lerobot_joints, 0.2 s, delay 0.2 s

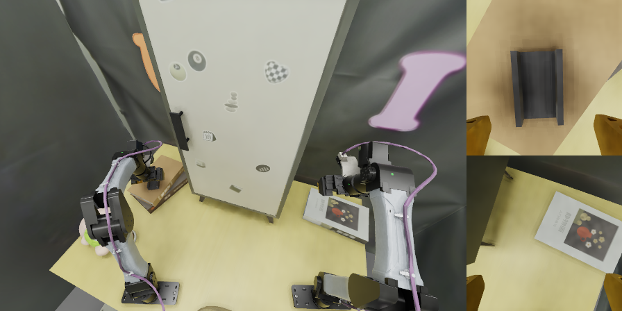R joints -12 77 98 -83 -6 -12, 272 -351 319, 48 1 -88, 2 -100 0, 93. L joints 13 109 94 -57 2 2, 423 405 144, 31 4 -95, 18 -98 2, 81. Camera -111 -5 889, 68 2 -73, 2 -100 -1
{"right_j1.pos": -12.0, "right_j2.pos": 76.6, "right_j3.pos": 97.7, "right_j4.pos": -83.5, "right_j5.pos": -6.0, "right_j6.pos": -11.7, "right_grip.pos": 100, "left_j1.pos": 13.1, "left_j2.pos": 109.4, "left_j3.pos": 94.2, "left_j4.pos": -56.8, "left_j5.pos": 1.7, "left_j6.pos": 2.5, "left_grip.pos": 87}

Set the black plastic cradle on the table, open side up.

{"right_j1.pos": -12.0, "right_j2.pos": 76.6, "right_j3.pos": 97.7, "right_j4.pos": -83.5, "right_j5.pos": -6.0, "right_j6.pos": -11.7, "right_grip.pos": 100, "left_j1.pos": 13.6, "left_j2.pos": 110.1, "left_j3.pos": 95.6, "left_j4.pos": -56.6, "left_j5.pos": 1.2, "left_j6.pos": 2.1, "left_grip.pos": 86}
